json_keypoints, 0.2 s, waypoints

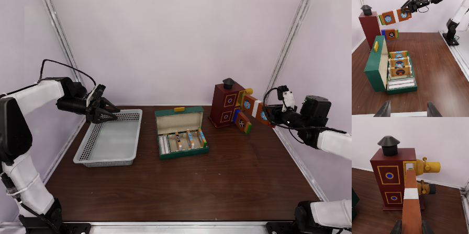R 396 -383 238, 93 29 -23, 30 -95 0, 21. L 332 243 260, 1 -96 -29, -100 -1 0, 42. Camera -176 10 659, 77 0 -63, 0 -100 0
{"right": {"points": [285.2, -417.7, 265.7, 390.3, -363.1, 237.6, 402.6, -402.2, 237.6]}, "left": {"points": [330.8, 357.8, 294.4, 301.1, 242.5, 260.0, 362.7, 243.2, 259.8]}}

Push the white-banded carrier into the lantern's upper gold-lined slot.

{"right": {"points": [293.3, -414.8, 265.7, 401.5, -370.2, 237.6, 407.5, -389.2, 237.4]}, "left": {"points": [330.6, 357.8, 294.4, 300.8, 242.5, 260.0, 362.8, 243.2, 259.8]}}
